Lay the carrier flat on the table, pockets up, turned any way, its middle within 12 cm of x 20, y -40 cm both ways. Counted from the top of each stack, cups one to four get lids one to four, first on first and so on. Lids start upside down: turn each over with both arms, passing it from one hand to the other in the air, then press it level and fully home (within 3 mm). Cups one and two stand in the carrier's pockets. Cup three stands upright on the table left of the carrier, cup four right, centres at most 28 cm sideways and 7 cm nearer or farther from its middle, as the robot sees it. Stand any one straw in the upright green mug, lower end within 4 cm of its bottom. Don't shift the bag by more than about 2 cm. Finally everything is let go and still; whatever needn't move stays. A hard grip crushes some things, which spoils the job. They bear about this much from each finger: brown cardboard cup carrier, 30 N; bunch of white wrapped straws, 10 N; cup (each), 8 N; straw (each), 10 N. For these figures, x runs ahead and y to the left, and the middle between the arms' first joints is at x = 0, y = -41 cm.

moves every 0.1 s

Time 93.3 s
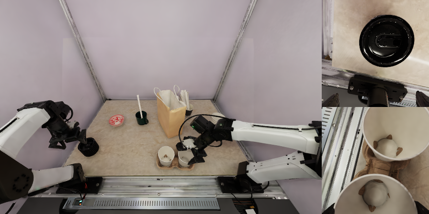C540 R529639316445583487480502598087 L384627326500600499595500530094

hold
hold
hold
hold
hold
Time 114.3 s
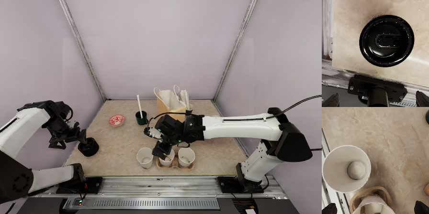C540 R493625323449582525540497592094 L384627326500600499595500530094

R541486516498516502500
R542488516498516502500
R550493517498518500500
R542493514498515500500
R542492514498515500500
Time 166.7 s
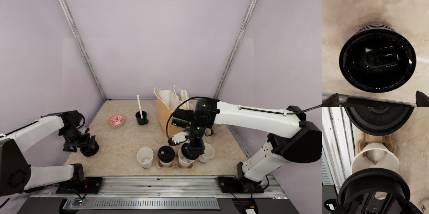C540 R533622316500600500503500600071 L387645330500600498598500521093

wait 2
R494510501502500502500 L501505501
R490518501505500503500 L501511502
R489519501505500503500 L501511502
R490520501504500503500 L500514506
R490517502503500504500 L498513511503501500500
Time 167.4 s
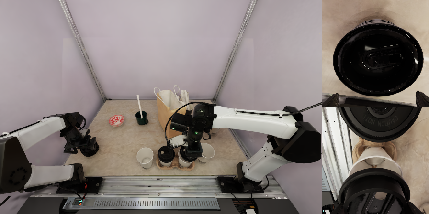C540 R532627315500600503503497600071 L387648329501600495597500522093

R494515502502501503500 L498511511503501500500
R495509501 L498508514504501501500
R495504501 L498504516504501501500
R496502500 L497503517504501501500
R497502500 L498501514503501500500
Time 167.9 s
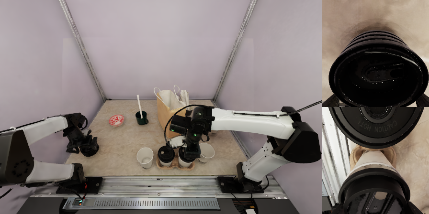C540 R531630316499600504504496600071 L387651331501600495597500522093

R498502500 L497499516504501501500
R499502499 L497496518505501501500
L497496521505501501500
L496494523505501501500
L496494521506501501500
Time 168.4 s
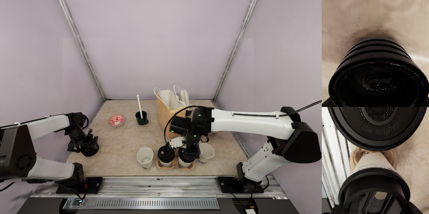C540 R530631316498600504504496600071 L386652333501600494597500522093

L497494517506501501500
L498495514506501501500
L498495513505501501500
L498494513505501501500
L498494513505501501500
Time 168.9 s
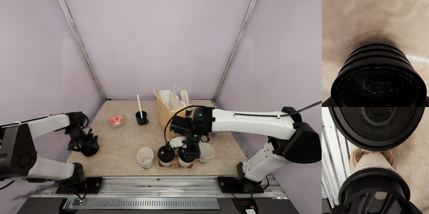C540 R530630316497600505504495600071 L386652335501600495597500522093

L499495511505501501500
L499497508503501500500
L500499504
L500499502
hold
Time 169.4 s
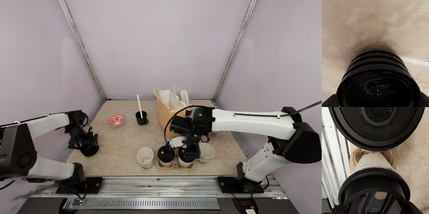C540 R530630316497600505504495600071 L386651337500600498597500522093

hold
R500505500499500498500
R500510500498500496500
R501516500498499494500
R502520499497499493500
R503521499497500493500
R502518499498500495500
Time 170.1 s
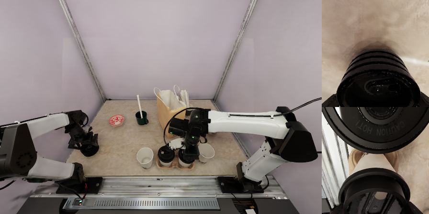C540 R530633316501600503504496600071 L386651337500600498598500522093

R503517499498500495500
R503519498497500494500
R503518498497500494500
R504521498497500493500
R504521498497500493500
R504520498497500494500
R504520498497500494500
R504520498497500493500
R504520498497500493500
R504520498497500494500
R504520498497500494500
R504520498497500494500
R502510499499500496500
R500500500501500499500
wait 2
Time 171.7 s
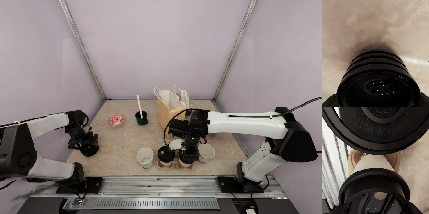C540 R531634316502600504503496600071 L386651337500600498598500522093

R500501500500500499525 L500500500500500500492
R500501500500500499525 L500500500500500501492
R500501500500500499518 L500500500500500500495
hold
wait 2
R498480501499500501500 L503481500500500500506
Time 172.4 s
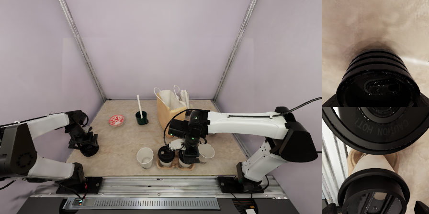C540 R531634316502600504504496600094 L386651337500600498598500522090

R495460502499500503500 L505461499
R491457504497500510500 L518456498501500494500
R492465503494499515500 L531460491501501487500
R498482500493499513500 L535476483498500484500
R495484500492498517500 L542482481496500480500
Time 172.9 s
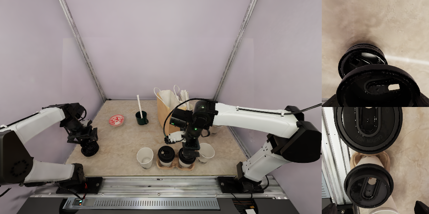C540 R528623318491600503506497600094 L391638338508600502598492518090

R490485499492497520500 L546482485498499478500
R487487500492497521500 L546481488500499479500
R482485502493497523500 L548479489501499478500
R479484502493496524500 L550478490501499477500
R479484502494496524500 L547479491500499478500
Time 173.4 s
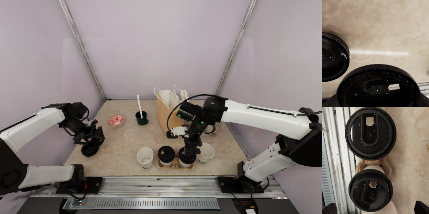C540 R526620319473596496507506600094 L406633335530595503594470515090

R478482502494496525500 L548478491500499477500
R478481502494496526500 L549477491500499476500
R478480502495496526500 L546477492500499477500
R478479502495496527500 L548477492500499476500
R477477501495495528500 L549477492500498475500
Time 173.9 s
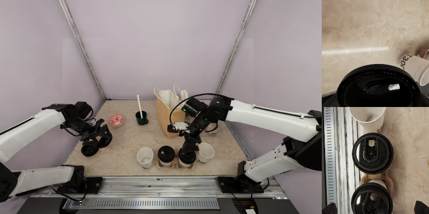C540 R521617321453588490506515599094 L422627333550586503586450512090

R478476501495495527500 L547479493500498476500
R478474502496495528500 L548480493500499475500
R478473501496495528500 L548481493499499475500
R480473501496496527500 L545483494498499476500
R481473501499497528500 L547481495499499476500
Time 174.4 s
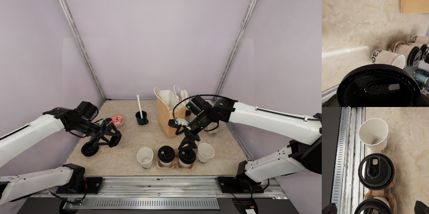C540 R517614322435574484501522598094 L437621330569572504571431509090

R482473501501498529500 L548479496499499475500
R484474501503499528500 L545480496500500476500
R483471502505500529500 L546477497500500475500
R483469504506501530500 L546475498500500474500
R485471504506501528500 L544476498500500476500
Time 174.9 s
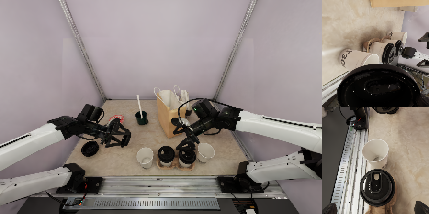C540 R514611321419558487499520598094 L453616328584554503553416508090

R485469505506501528500 L545473498501500475500
R485467506507501529500 L546471499502500474500
R487468505507501528500 L543472499503500475500
R488467504508501529500 L544470501503500475500
R488464504509501530500 L544469504504499474500
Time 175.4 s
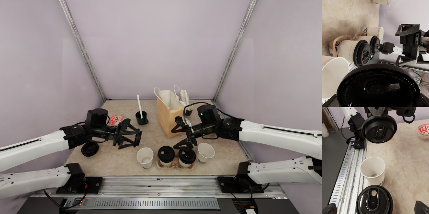C540 R511609322408538494500516599094 L469611325595532500532406507090

R489464503509501528500 L541470503504499476500
R490463502509501529500 L541469501504498474500
R491461502510501529500 L539465501505498474500
R493463500510501528500 L537466500505498474500
R494466499509500522500 L524471501504498479500
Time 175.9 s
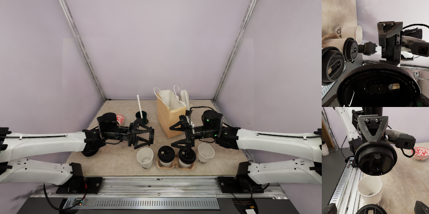C540 R508605323401516498500512599094 L486607324599512498512401506090

R495469500508501520500 L518471501505497480500
R496473501507501517500 L513472500504498482500
R498478501507502516500 L514477498504499484500
R498481501506502514500 L512480497503499486500
R499481500506502513500 L510479498503499487500
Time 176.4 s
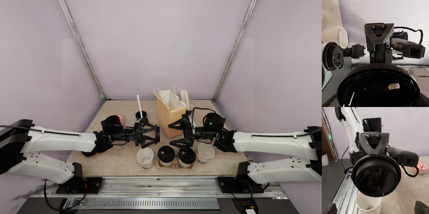C540 R507601323400503500500508600094 L492603324600499499499400504090

R500481500506501512500 L508478498503499487500
R500483500506501511500 L507478499503499488500
R501485500505501510500 L507478499503499488500
R501486500505501510500 L507476498503499488500
R501487500505501509500 L506476499503499489500
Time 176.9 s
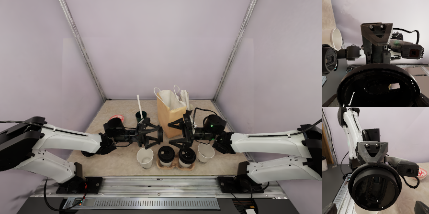C540 R506599324400496501501506600094 L495603324600493499493400503090

R501487500505501508500 L503476499503499490500
R502488499504501506500 L501477500503499491500
R502489499504500506500 L500480499503500492500
R502490499503500505500 L500482499502500493500
R503490499503500505500 L500483499502500493500
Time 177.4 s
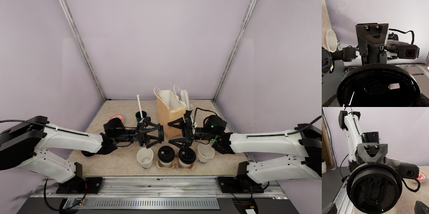C540 R506598324400493502501505600094 L496600324599489499489401502090

R502492499503500504500 L500485499502500494500
R502494499502500503500 L500489499502500496500
R501496500 L500494500
R501498500
hold
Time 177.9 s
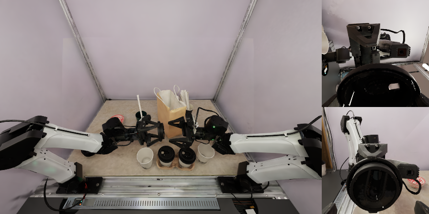C540 R507596323401489501501503600094 L496597324599485499485401500090

hold
hold
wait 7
R494500500
R489499500
R486499501
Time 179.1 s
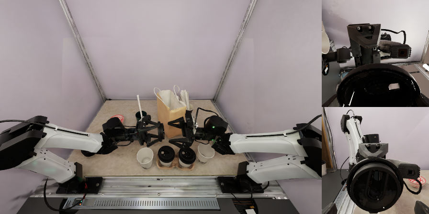C540 R506597323400490501500503600094 L496597324599485499485401501090

R485496501
R486491503
R487487504502502502500
R486488505502502502500
R485489504502502502500
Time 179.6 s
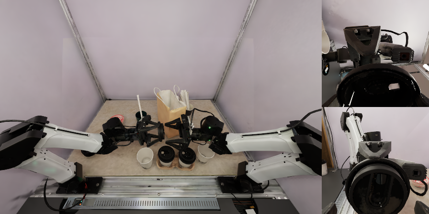C540 R502597323400491500500505600094 L496597324599486499486401501090

R487491505502502502500
R491491504502502502500
R494489504503502502500
R495487504503502503500
R495487503503501503500
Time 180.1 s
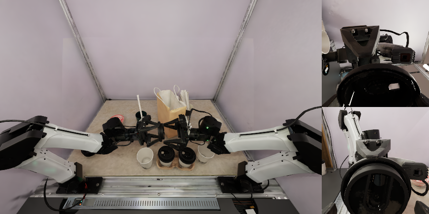C540 R501598323400492501501505600094 L496597324599486499486401501090

R495487503503501503500
R495489502503501502500
R497495501
hold
R500503501
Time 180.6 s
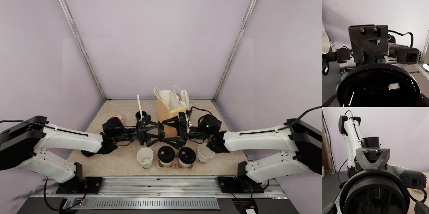C540 R499594323401489502501503600094 L496597324599485499485401501090

R500503501
R500502500
hold
hold
hold
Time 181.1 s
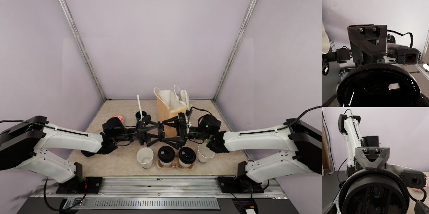C540 R499595324401490502502502600094 L496597324599485499485401501090

hold
hold
hold
R500500500500500500472
R500500500500500500472
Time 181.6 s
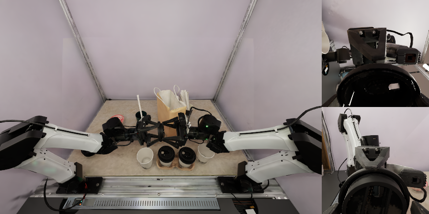C540 R499595324401490502502503600081 L496597323599485499485401501090

R500499500500500500482
R500500499500499500490
R500500499500499500490
R500500499500499500491
L500500500500499500514
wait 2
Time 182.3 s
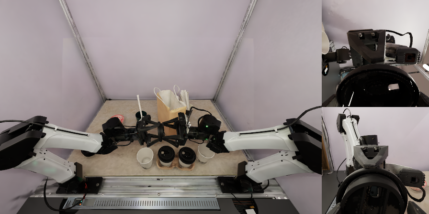C540 R499595324401490503503503600077 L496597324599485499485401500093

hold
hold
hold
L485504500
L470507500
L456511499
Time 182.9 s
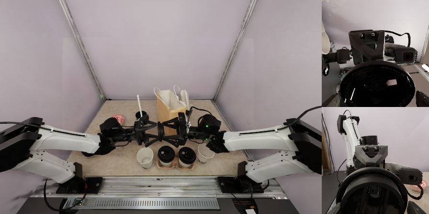C540 R499595324401490502502502600077 L492597324599485502485401500094

L464510499
R496506499499500493490 L467515496498503508500
R492511497499500486490 L467522495496504516500
R492511498500500485490 L469527495494503518500
R492511495501500482490 L466537497493502524500
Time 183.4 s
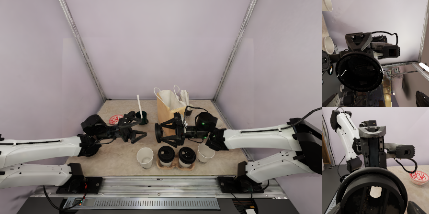C540 R497597324400500501501504600077 L477592325599487505488401495094

R493515495501501479490 L468552496490503529500
R494514496501501481490 L474554497489503528500
R494517497501502479490 L469548497490503527500
R495521497501502477490 L467542495490504527500
R496518498501502480490 L471535494491504523500
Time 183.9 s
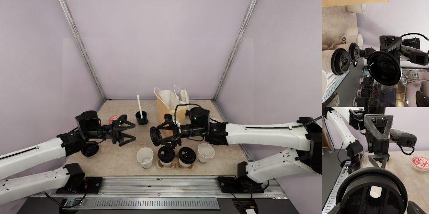C540 R493600322402522500500503600077 L465603328598515509515401500094

R494521498501502478490 L466534493492504524500
R494528499500502476490 L464538489490505525500
R495525498500502478490 L468534490490505522500
R496524497500502477490 L464532489490504522500
R497524497501502476490 L463534486489505522500
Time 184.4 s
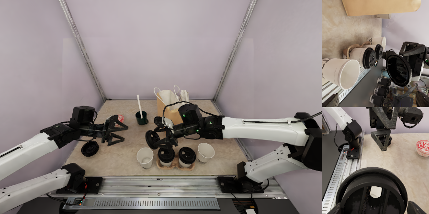C540 R489605321410544500501504600077 L452609329591540512540408503094

R497520498501502479490 L468528485490505518500
R497522498501501478490 L465529487489504519500
R499525497501501476490 L463529485489504521500
R499520498501501479490 L468523487491504518500
R499521496501501478490 L464524489491503519500
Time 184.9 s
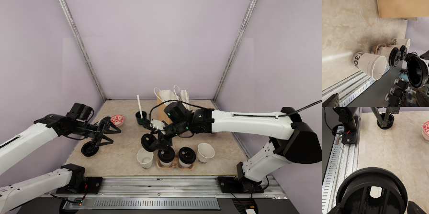C540 R485610320423564500502503600077 L439616330579561511560421508094

R500522496501501476490 L462526487490503520500
R500518497502501479490 L467522488491502517500
R500520496502500478490 L464521489491502518500
R503523496501501475490 L462522488491502519500
R503518497501501479490 L467518490491501516500
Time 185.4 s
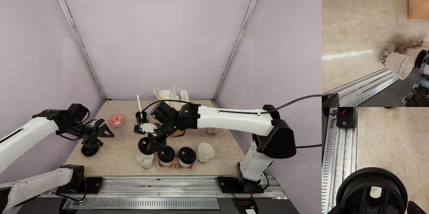C540 R480615319439579500503503600077 L425623330562578510577437511094

R503520496501500477490 L464519491491500518500
R507522495501500474490 L463520490490501519500
R505516496501500478490 L468517491491500516500
R505519494501500476490 L464518492491499517500
R510522493501501473490 L462519491491499519500
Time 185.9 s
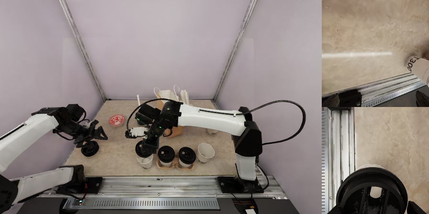C540 R476619318458591499502502600077 L412629331542590509589457515094

R509517495501501477490 L467517492491499516500
R513515495501501482490 L465518492490499517500
R521512496500502486490 L462519492490499518500
R518504498501502491490 L467517492491499516500
R511500499501502495490 L465520492491498517500
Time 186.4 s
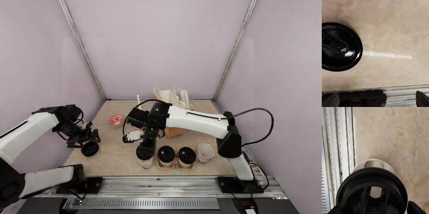C540 R477624317472596499502502600077 L399633331520598506596479518094

R508500500501502497490 L467521492491499517500
R505499500 L469523492491498516500
R503499499 L477527490491498511500
R502499499 L485529489492498507500
R501498499 L490529489492499504500
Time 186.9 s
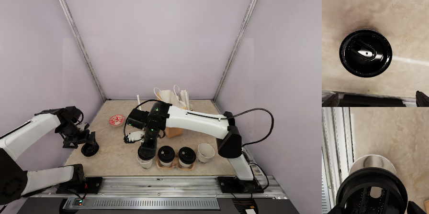C540 R479624317475597500504501600077 L390639332503600505598496520094

L493526490492499502500
L495523491493499501500
L496521490493499500500
L498520489493499499500
L498520488493499499500
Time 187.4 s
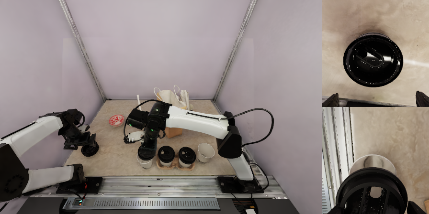C540 R479624317475597500504501600077 L388643332499600505598500520094

L499520488493499499500
R500498500 L500518487492499499500
R499497500 L501515487492498498500
R499497500 L501513487492498498500
R499498500 L502512486492498498500
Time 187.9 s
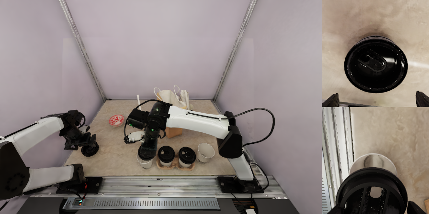C540 R479624317475597500504501600077 L387645333498600506598501520094

L502512485492498497500
L503512485492499497500
L503510486493499497500
L503505491495500498500
L502502495
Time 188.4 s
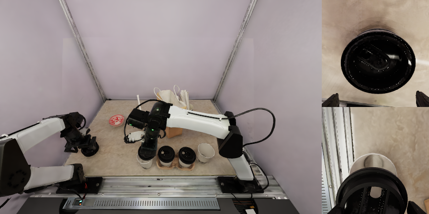C540 R479624317475597500504501600077 L387648330499600500598501521094

L502500497
L502500497
L501500497
L501500498
hold
